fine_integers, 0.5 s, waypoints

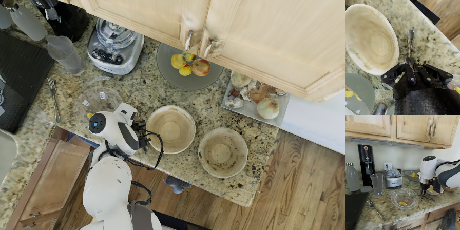R 482 268 26, 17 -26 -95, -54 79 -31, 15. Camera 338 79 1317, 19 5 -98, 30 -95 1
48186,26762,2589,-8923,28854,-4561,1506

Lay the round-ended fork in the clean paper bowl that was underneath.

48666,26802,1852,-8786,28875,-4524,0
